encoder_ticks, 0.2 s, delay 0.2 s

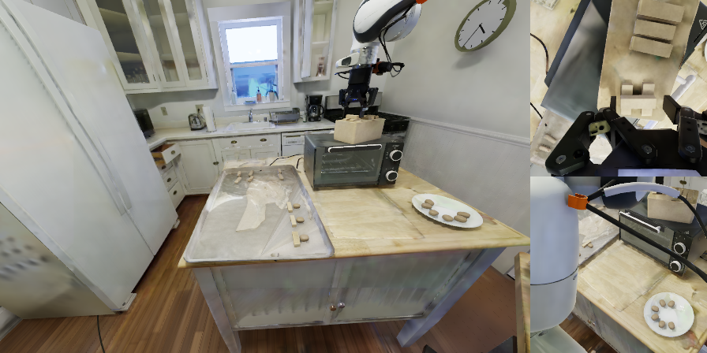R joints -36 23 18 -83 -8 105 -99, 629 -240 312, 0 0 -100, -99 11 0, 66. Camera 298 483 428, 71 -53 -47, -63 -78 -7
1644,2305,2254,1099,1954,3248,920,66

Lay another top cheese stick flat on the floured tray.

1645,2313,2255,1113,1954,3237,926,27
